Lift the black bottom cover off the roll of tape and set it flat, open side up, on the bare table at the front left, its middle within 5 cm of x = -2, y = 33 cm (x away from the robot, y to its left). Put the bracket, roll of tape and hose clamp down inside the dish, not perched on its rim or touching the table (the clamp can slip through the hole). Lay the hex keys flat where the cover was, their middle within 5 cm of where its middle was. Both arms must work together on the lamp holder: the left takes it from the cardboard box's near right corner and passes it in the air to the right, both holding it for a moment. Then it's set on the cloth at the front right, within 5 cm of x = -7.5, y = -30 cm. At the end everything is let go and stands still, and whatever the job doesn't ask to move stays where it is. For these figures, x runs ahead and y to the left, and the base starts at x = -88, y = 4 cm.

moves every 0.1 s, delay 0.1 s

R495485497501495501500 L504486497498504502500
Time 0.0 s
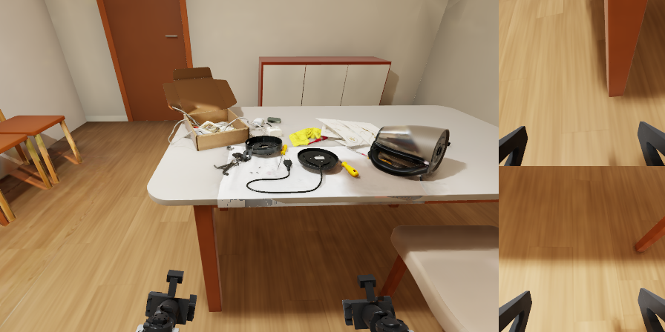C531 R590690359508563577599487500089e583657208 L445689362490561578599517499089e452657210 E500531

R491471494501491502500 L507470496497508503500
R491454491502487503495 L509451496496512505493
R490448489502484503500 L506443494495513507493
R489445489503483503495 L505439495495514508491
R490445489503484502500 L506436496496514508495
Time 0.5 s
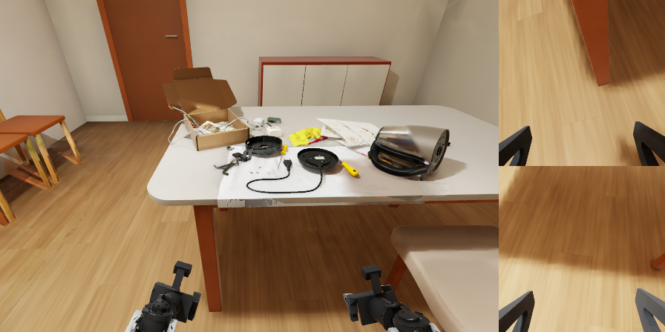C531 R583672356488560579598494520084e593655206 L452675357500568573595522479081e444656211 E500531

R488444486502484503495 L510437493494514507493
R487442485503483503500 L524435487491515506500e588507530
R489444484503483503495 L533427481488519506493e573503537
R498468491501491501500 L522435483490514506495e563501534
R497466491502491501500e532484505 L518426481489515508500e532497540
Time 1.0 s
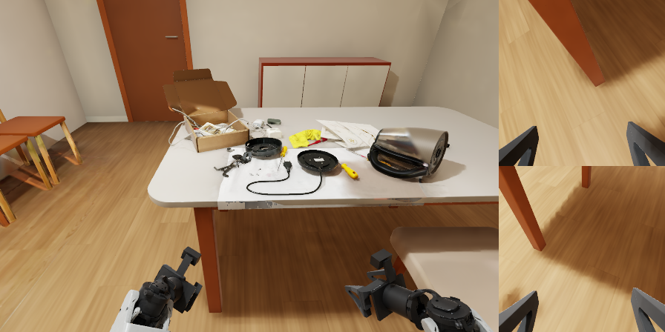C531 R573645351460554574587499548076e610649208 L456657359509572568586529458069e449656221 E500531

R491457485502487503500e538481506 L524422477488517509495e510493545
R487445478503482503500 L530418475488520509495e488489551
R500464489503490500494 L523432481492515507492e495491542
R499467489502490501494 L525431480492516508495e461485544
R491460481501486503500 L527433481497519508500e442473534
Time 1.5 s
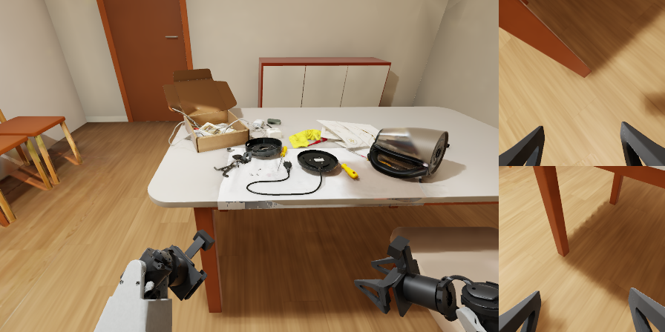C531 R568628343443550566576502565072e624641209 L464639352515581556574529439060e452655231 E500531

R495467486501490502500e528462498 L516451488499513506500e453468519
R504485498502498499500e519460493 L503470493497505505500e475467505
R500479489501493500500 L510469491498508504495
R497481487499493501500 L511476493497506502495
R500486495 L505483496495502502500
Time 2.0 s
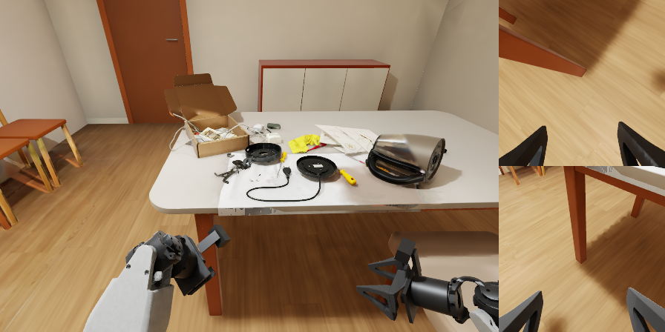C531 R565624334431545557565503576070e632635205 L474630345519585550558531424055e438651237 E500531

R499474490501494501500e512454492 L505471495499504504500
R498477489500494501500e511454492 L512474493495505503500
R497468480501489501500 L520468487497511503495
R500475489501493501500 L507471494498505503495
R501487495 L502479498496500503500
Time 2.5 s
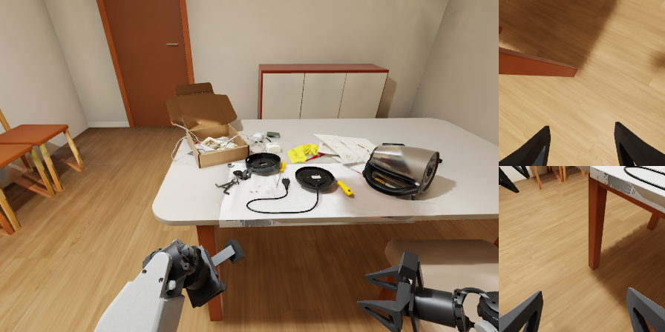C531 R564623327422541547553504585070e640629202 L484634339520588543545530416049e434647236 E500531

R500476489501494501500 L511472494498505502500
R498478487500494501500 L515477492496506502500
R500487494500497500500 L507483495495501503500
R500475487501493501495 L508471496499504503495
R500479487500493501495 L513476493496504503495
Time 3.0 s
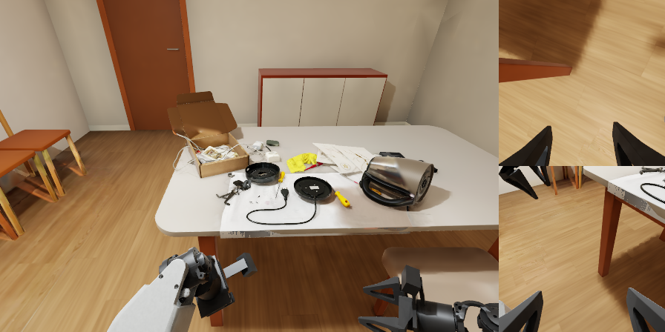C531 R559630323418538542547503588069e637629199 L482641337518590539541529413048e426647236 E500531

R497468478501490502500 L524471486496511502500
R500476488501494501500 L509472496498505503500
R501488494 L502478500497500504500
R501477486501494501500 L511474495498504503500
R500479485500493501500 L517479490495504503500
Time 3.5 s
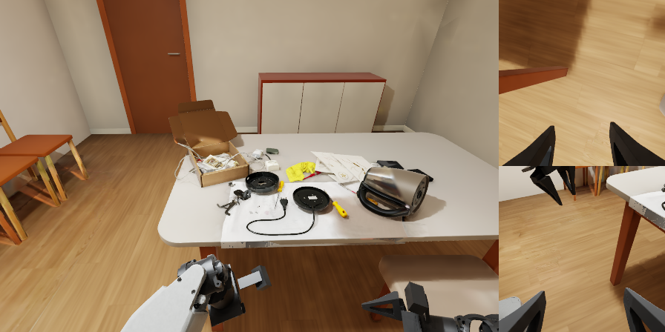C532 R560635316412535532535502594065e643628197 L492647333518593533530527408044e425646239 E500531

R497470476500490502500 L526473485496510502500
R501477487501494501500 L511473497498504503500
R501487494500497500500 L503478501498500504500
R500478485501493501500 L512476495497504503491
R499480485500493501500 L516480490495504503491
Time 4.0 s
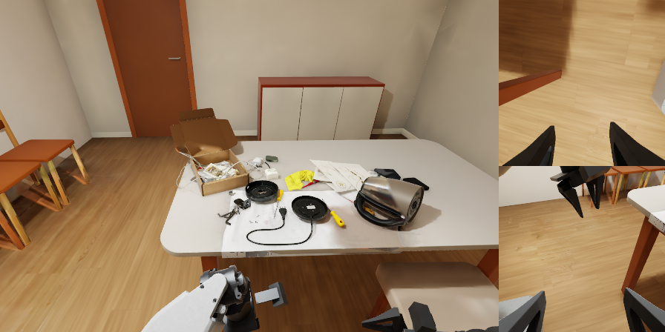C531 R558636308407531521522502597065e644623194 L500652329516595526518523404040e424642243 E500531

R497469476501490502500 L526473486496510502495
R500477486501494501500 L513472498498503505500
R499471476501490502495 L521468493498509503496
R501477485500493501495 L512475496497504503495
R501488493499497500500 L507481498497500504500
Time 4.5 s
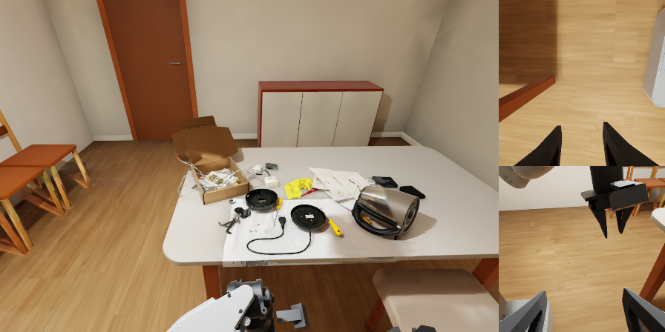C531 R557642297404527508509500600062e645626190 L512662320516597517503517401032e424645246 E500531

R499477485501494501500e497465496 L513474498498504503500
R500478487501494501500 L516480491496504504500
R500485494500497501500 L510482495497501503500
R503495503 L499483509501496501500
R502497502e498496500 L499491502e500494500
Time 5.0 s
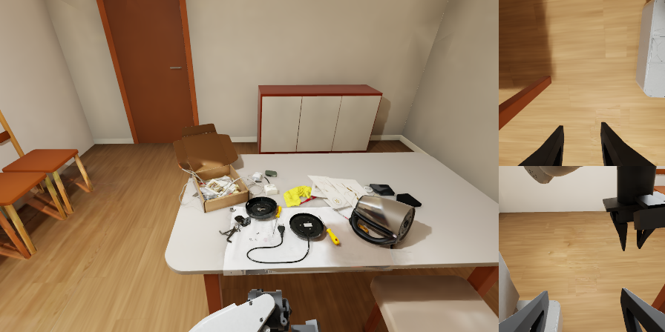C531 R556647292403525500500501600060e644625190 L515666319511598514499514401030e425644248 E500531

R501497502e500501501 L501495499e498499502
L502497499e498501503
L501496500e498501504
L501496500e497501504
L500497501e497501504
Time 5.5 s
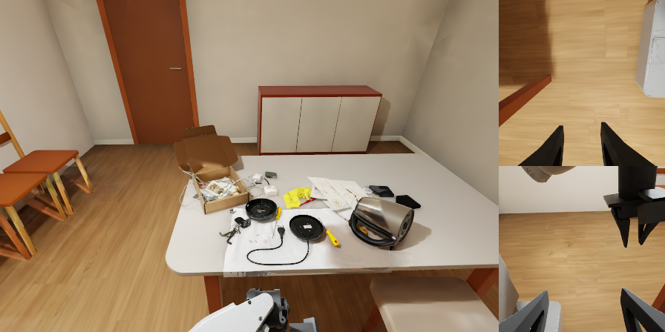C530 R556650295403525500500500600060e644627192 L515668321511598514500514401030e427645250 E500538

L500497501e497501504
L500497500e497501504
L500497500e497501503
L500498500e497501503
L500498500e497501504
L500497500e497501503
R500498500 L500497500e497501504
R500498500 L500498500e497501503
R500498500 Le497501503
R500498500 L500498500e497501503
R500498500 L500498500e497501503
R500498500 L500498500e497501503
L500498500e497501503
L500498500e497501503
R500498500 L500498500e497501503
R500498500 L500498500e497501503
L500498500e497501503
E500695
R500498500 E500695
R500498500 E500651
E500577
E500519
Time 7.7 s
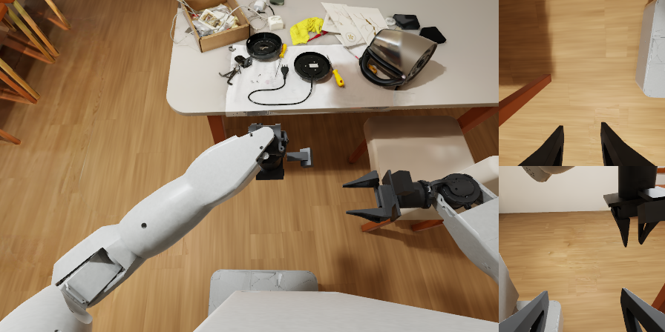C566 R555641290403525500501500600060e642618188 L514659317511598514500514401030e425636247 E500567

hold
R500498500
B505500501
R500498500 B510500501
R500498500 B515500500
R500498500 B518500500
R500498500 B520500500
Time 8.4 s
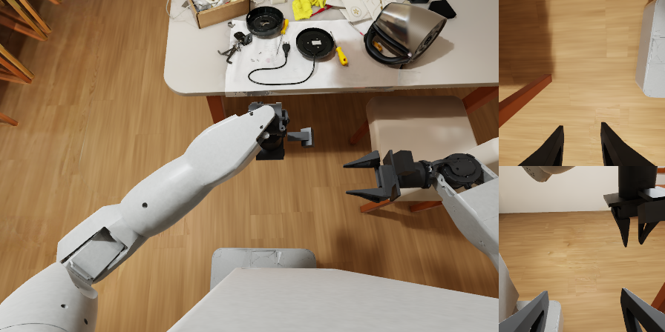C570 R555634291403525501502500600060e642611187 L515653318512598514499514401030e425629249 E500570

R500498500 L500498500 B520500500
L500498500 B520500500
R500498500 L500498500 B520500500
R500498500 B520499500
L500498500 B520499500
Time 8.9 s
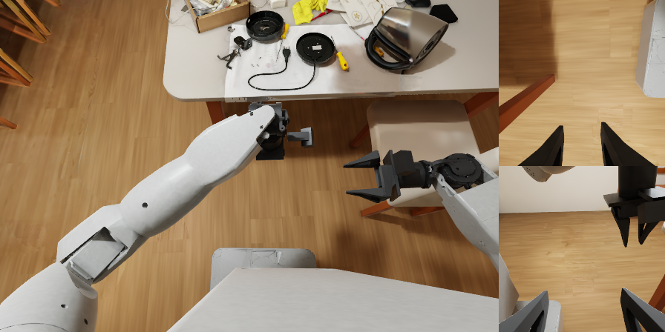C570 R559639295403525502502500600060e645616191 L519657322512598513498514401030e429634253 E500570

R500498500 L500498500 B520499500
R500498500 L500498500 B520499500
L500498500 B520499500
R500498500 L500498500 B519499500
L500498500 B519499500
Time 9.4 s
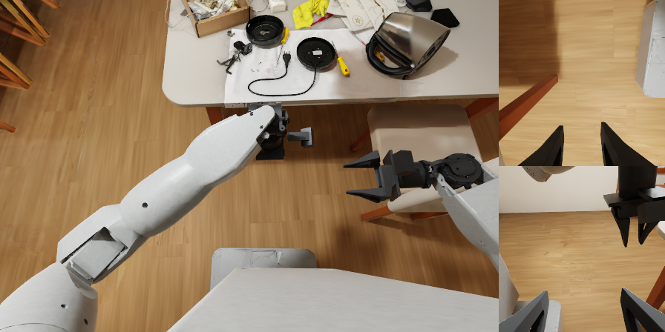C570 R550635292403525501501500600060e637612189 L509654319512598514499514401030e419630249 E500570

L500498500 B519499500
R500498500 L500498500 B520499500
L500498500 B520499500
L500498500 B520499500
L500498500 B520499500
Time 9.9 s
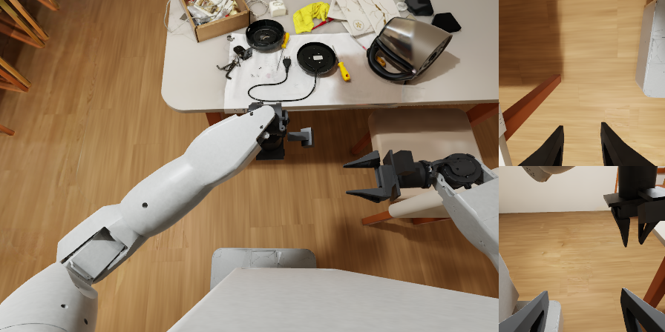C571 R556636293403525500500500600060e644613190 L515654319511598514500514401030e426631249 E500570

L500498500 B520499500
L500498500 B520499500
R500498500 L500498500 B520499500
L500498500 B520499500
L500498500 B520499500
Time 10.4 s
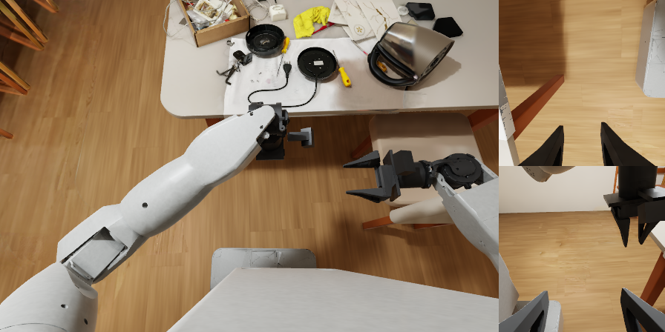C570 R557638292403525500500500600060e645615189 L516657318511598514500514401030e427633248 E500570

R500498500 B519499500
R500498500 L500498500 B519499500
L500498500 B519499500
L500498500 B520499500
L500498500 B520499500
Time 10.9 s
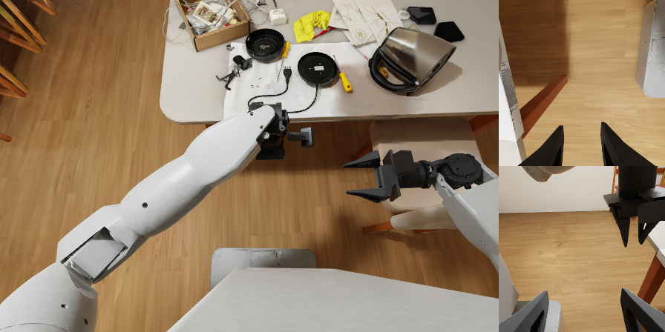C570 R554639291403525501501500600060e641616188 L514658318512598514499514401030e424634249 E500570

L500498500 B520498500
L500498500 B520498500
B520498500
L500498500 B520499500
L500498500 B520499500
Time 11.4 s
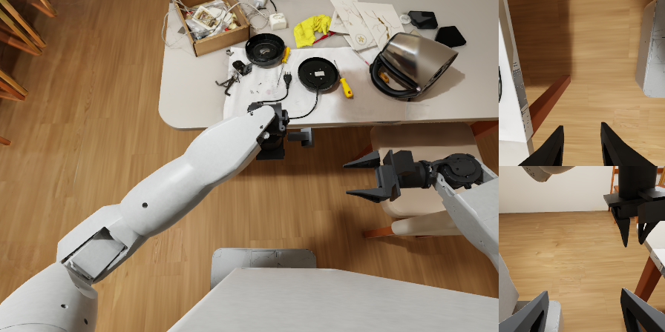C570 R557640292403525501501500600060e644618189 L516659319512598514499514401030e427635249 E500570

R500498500 L500498500 B520499500
L500498500 B520499500
R500498500 L500498500 B520499500
B520499500
L500498500 B519499500
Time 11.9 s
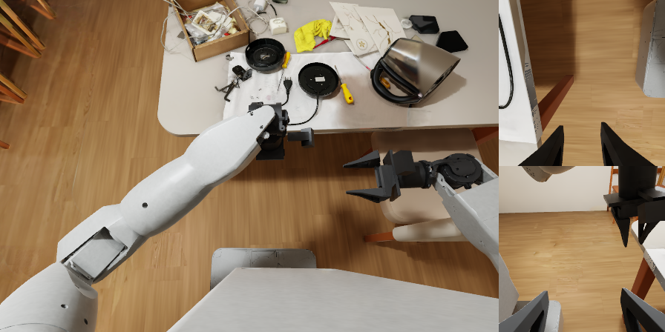C570 R554637294403525500501500600060e642615191 L513656320512598514500514401030e424632250 E500570

L500498500 B519499500
R500498500 L500498500 B519499500
R500498500 B520499500
L500498500 B520498500
L500498500 B520498500
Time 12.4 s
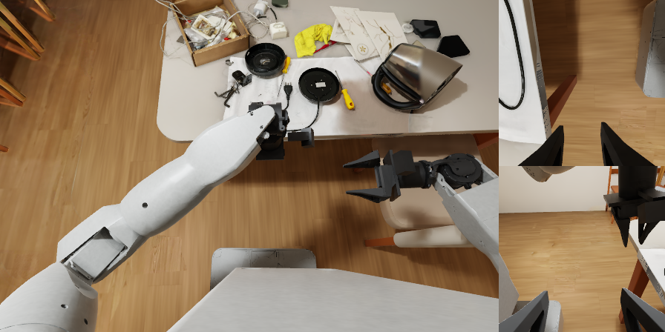C570 R552640294403525501501500600060e638618191 L511659321512598514499514401030e422635251 E500570

L500498500 B520498500
L500498500 B520499500
R500498500 L500498500 B520499500
L500498500 B520499500
R500498500 B520499500
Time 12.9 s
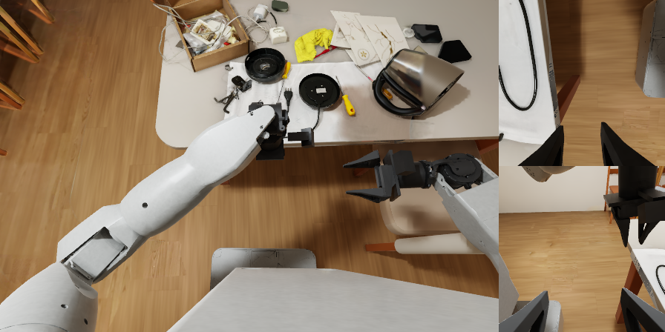C570 R554639292403525501501500600060e641616189 L514657319512598514499514401030e424634249 E500570

L500498500 B520499500
R500498500 L500498500 B520499500
L500498500 B520499500
R500498500 L500498500 B519499500
R500498500 B519499500
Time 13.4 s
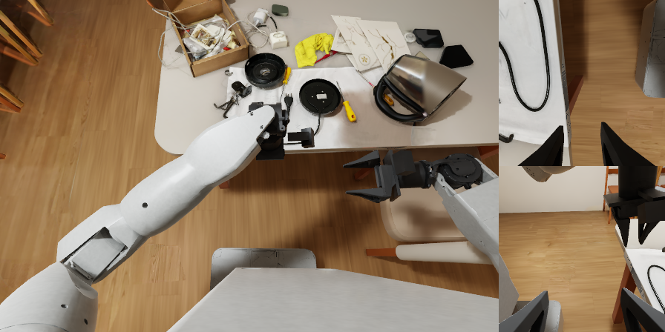C571 R558638292403525501501500600060e644615188 L517657318512598514499514401030e427633249 E500570

R500498500 L500498500 B519498500
L500498500 B520498500
R500498500 L500498500 B520498500
R500498500 L500498500 B520499500
L500498500 B520499500
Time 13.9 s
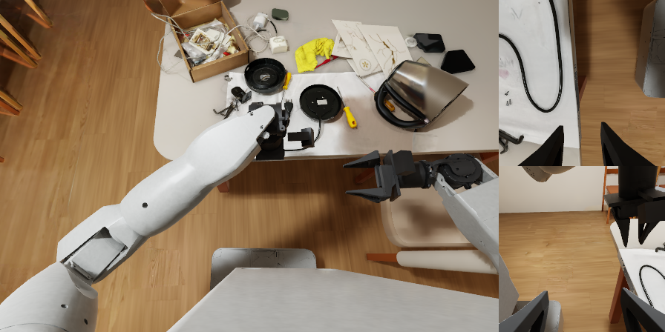C570 R554639293403525500501500600060e641617190 L513658319512598514500514401030e424634249 E500570

L500498500 B520499500
R500498500 L500498500 B520499500
L500498500 B520499500
R500498500 L500498500 B520499500
R500498500 L500498500 B520499500
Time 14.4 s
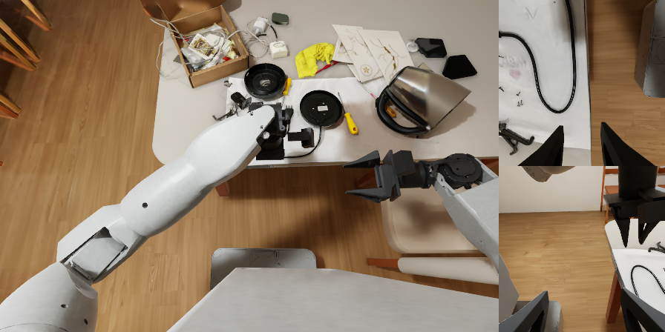C571 R555636296403525501501500600060e642613193 L514655323512598514499514401030e425631253 E500570

R500498500 L500498500 B519499500
L500498500 B519499500
R500498500 L500498500 B519499500
R500498500 L500498500 B520498500
R500498500 L500498500 B520498500
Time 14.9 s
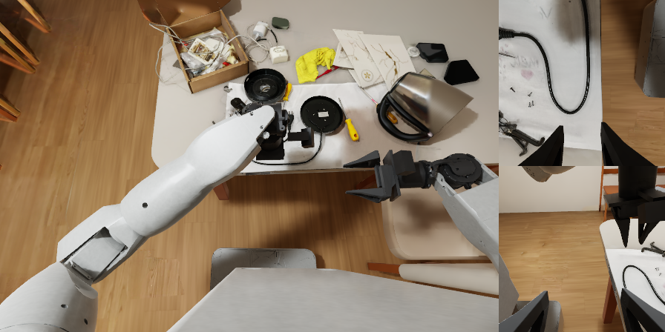C571 R554639290403525501501500600060e640616187 L513657317512598514499514401030e423634247 E500570

R500498500 L500498500 B520498500
L500498500 B520499500
R500498500 L500498500 B520499500
L500498500 B520499500
R500498500 L500498500 B520499500
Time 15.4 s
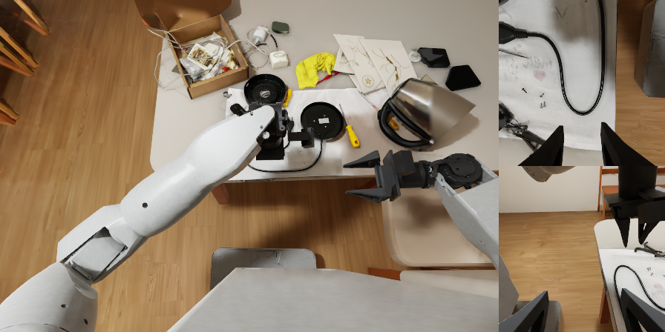C570 R554635293403525501501500600060e640612189 L513654319512598514499514401030e423630250 E500570

R500498500 L500498500 B520499500
R500498500 L500498500 B520499500
R500498500 L500498500 B520499500
R500498500 L500498500 B519499500
R500498500 L500498500 B519499500
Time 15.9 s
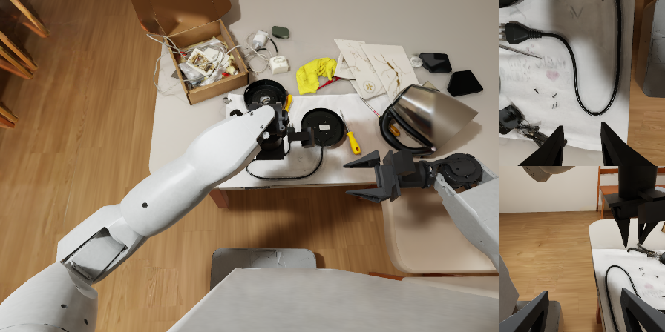C570 R552638294403525500500500600060e640616191 L511657320511598514500514401030e422634250 E500570

R500498500 L500498500 B519498500
R500498500 L500498500 B520498500
B520498500
R500498500 L500498500 B520499500
R500498500 L500498500 B520499500
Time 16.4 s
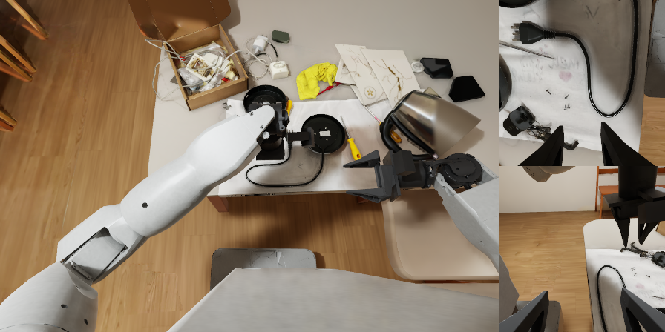C570 R555637293403525502502500600060e641615189 L514656320512598513499514401030e424632251 E500570

R500498501 L500498500 B520499500
R500498500 L500498500 B520499500
L500498500 B520499500
L500498500 B520499500
L500498500 B520499500
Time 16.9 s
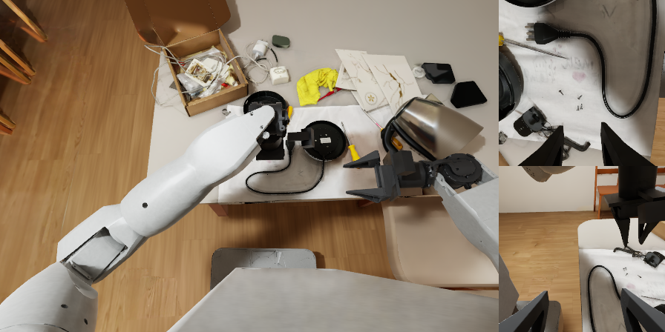C570 R558637288403525501501500600060e645614185 L517655315512598514499514401030e428632246 E500570

R500498500 L500498500 B520499500
R500498500 L500498499 B519499500
L500498500 B519499500
L500498500 B519498500
L500498500 B520498500
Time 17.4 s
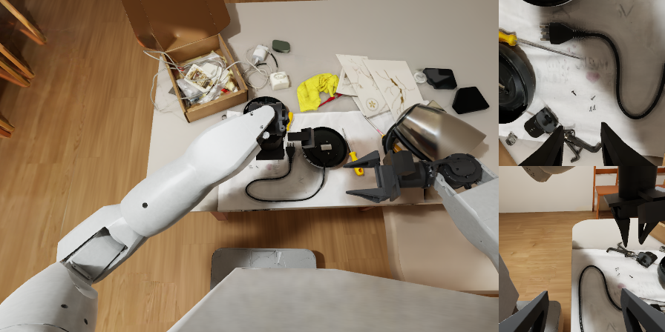C570 R555638293403525501501500600060e641615190 L514657320512598514499514401030e424633250 E500570

L500498500 B520498500
L500498500 B520499500
L500498500 B520499500
L500498500 B520499500
R500498500 L500498500 B520499500
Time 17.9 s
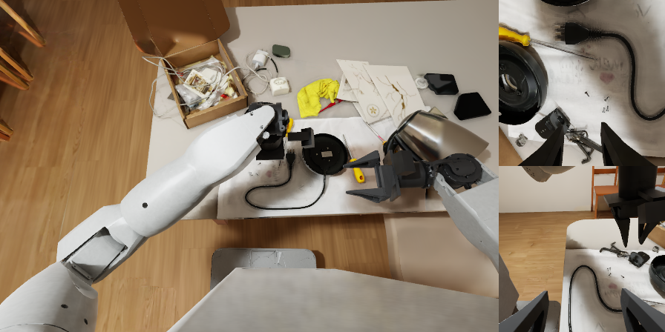C571 R554639290403525501501500600060e640616187 L513658317512598514499514401030e424634247 E500570

L500498500 B520499500
L500498500 B520499500
R500498501 L500498500 B519499500
R500498500 L500498500 B519499500
L500498500 B519499500
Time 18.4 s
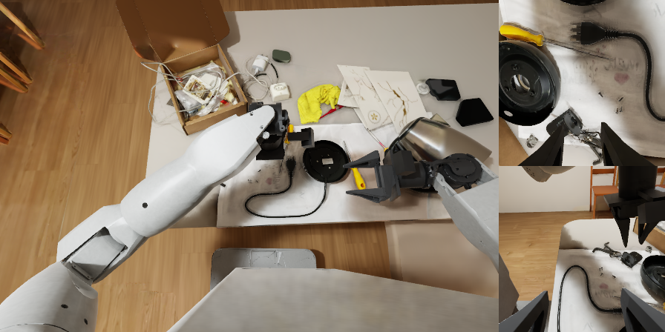C570 R554639295403525501502500600060e640616191 L513657322512598513499514401030e424634253 E500570

L500498500 B520498500
R500498501 L500498500 B520498500
L500498500 B520498500
L500498500 B520499500
L500498500 B520499500
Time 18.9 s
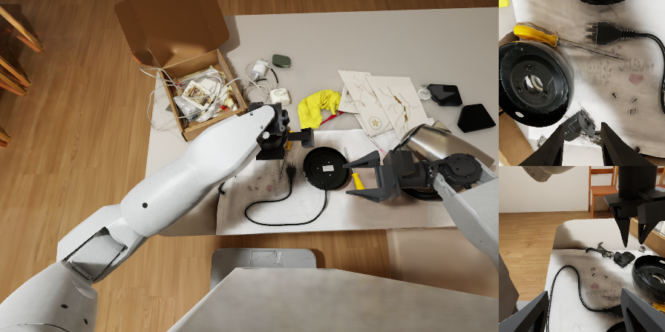C570 R551636294403525501501500600060e638613190 L510654320512598514499514401030e421631251 E500570

L500498500 B520499500
L500498500 B520499500
L500498500 B520499500
R500498500 L500498500 B520499500
L500498500 B520499500
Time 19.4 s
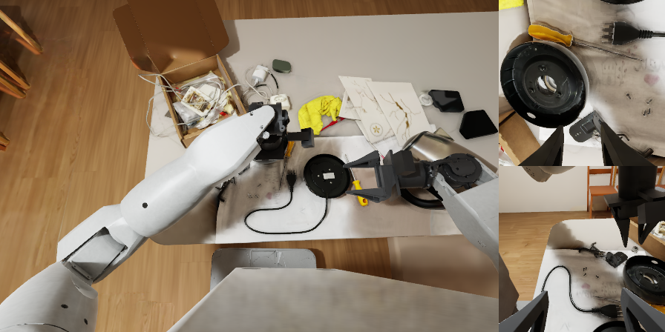C569 R554637295403525501501500600060e642614192 L513655322512598514500514401030e424632252 E500570

L500498500 B520499500
L500498500 B515499500
L500498500 B509499500
L500498500 B505499500
L500498500
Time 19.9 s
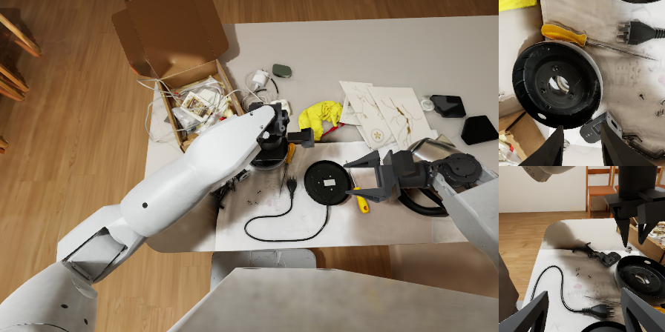C570 R555637286403525501501500600060e642614183 L514656313512598514499514401030e425632243 E500570

L500498499
L500498500
L500498500
L498509498498501502500
R500498500 L496521495496502504500
L495532493494503506500
R500498500 L495535492493503506500
L496528493494502504500
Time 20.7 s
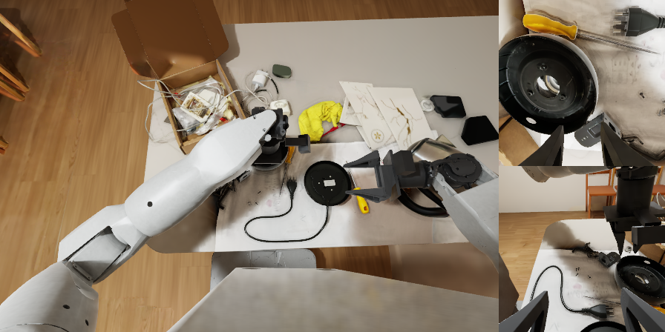C570 R555637286403525501501500600060e642614183 L512667311505600507496507400030e426633242 E500570

L497524495496502503500
L498523496497502503500
L499521496497501503500e511506489
L500514495497501501500e511506488
R500498500 L502512495
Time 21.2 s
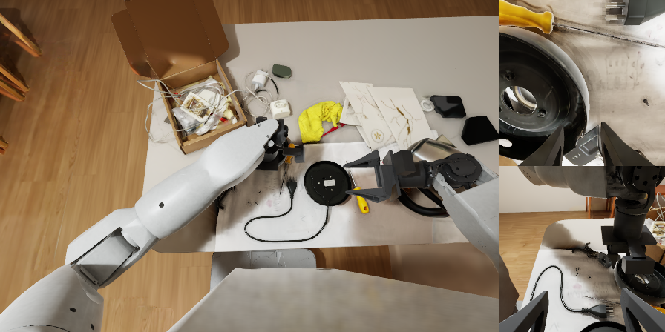C570 R555637286403525501501500600060e642614183 L511677310500600502494502400030e428634240 E500570

L501511497
L499509499
R500498500 L500507499
L500507498
L500507498e509504491
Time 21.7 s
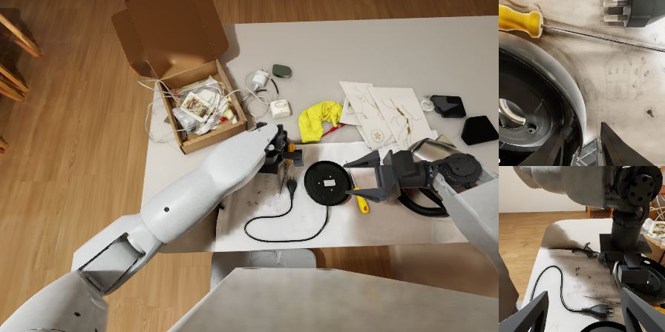C570 R555637286403525501501500600060e642614183 L511682309500600501493501400030e431636237 E500570

L500507498e510504490
L502506497
R500498501 L502503497499501501494
L500500499500501501494
R500498500 L500499500500500501488
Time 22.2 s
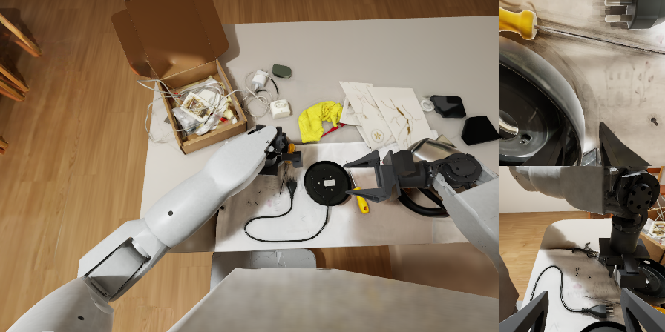C570 R555637286403525501501500600060e642614183 L511685308500600500493500400024e433638234 E500570

L500498500500500500488
L500498500500500500489
R500498500 L500498499500500500492
L500498500500500500494
hold
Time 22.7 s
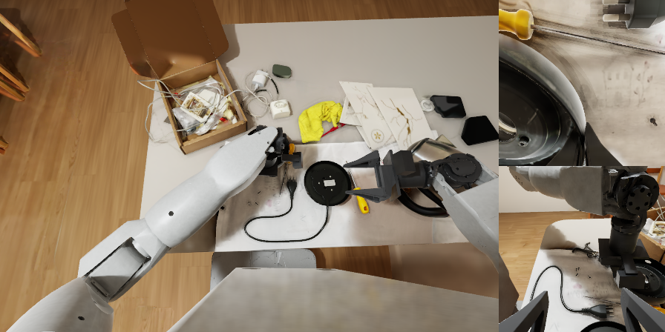C570 R555637286403525501501500600060e642614183 L511685308500600500494500400004e433638234 E500570

L500498500
L500498500
L500498500500500500504
L500498500
L500498500
R500498500
hold
L500498500
hold
R500498500
hold
L500498500
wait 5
R500498500 L500498500
hold
hold
hold
hold
R500498500
hold
hold
hold
hold
R500498500 L500483500
L500468500
L492454497
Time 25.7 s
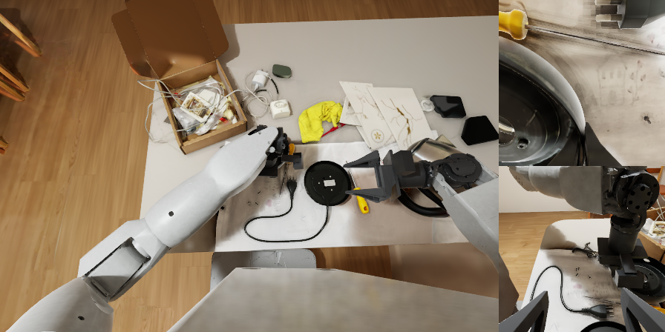C570 R555637286403525501501500600060e642614183 L512681306500600497493497400004e429635236 E500570

L479449496
R500498501 L463462491e445460512
R500496501 L456476486503499502500e453472489
R500496501 L460493479
L479503479
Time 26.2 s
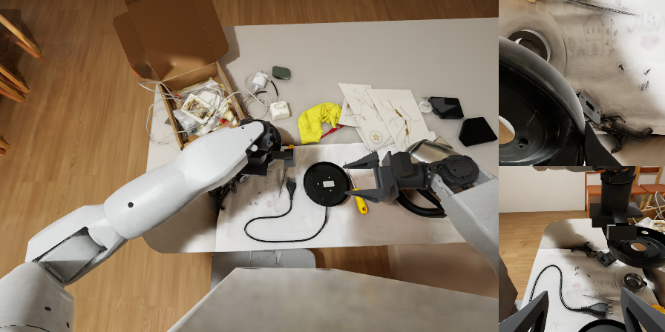C570 R556640292403525502502500600060e641615187 L501669309500600503493503400004e413628247 E500570

L481505477
L477500479
L469498478
L474502484
L478503481
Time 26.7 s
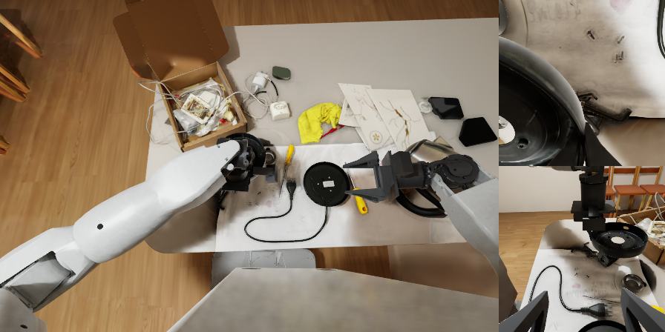C570 R556640292403525502502500600060e641615187 L490672299499600501493501400004e402625236 E500570

L476501479e482492470
L471499476e478489465
L477503480
L478504478
L477500479
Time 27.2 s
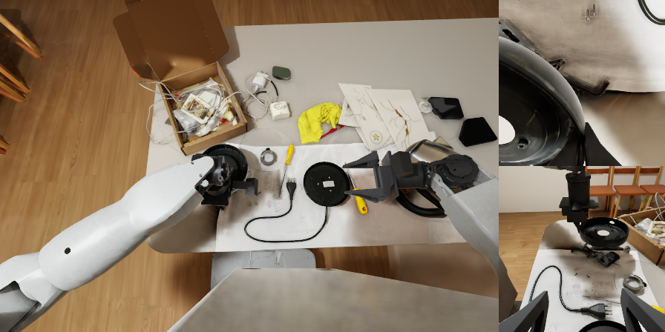C570 R556640292403525502502500600060e641615187 L479674290500600500493500400004e392620223 E500570

L470499477
L476503480e486487474
L478503479e489488472
L478501478
L472500475
